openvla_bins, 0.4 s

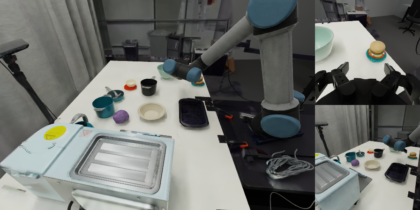R 201 -190 1024, 49 4 87, 84 25 -48, 85. Camera 564, 0 -80 -60

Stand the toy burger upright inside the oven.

148 121 134 139 138 136 255
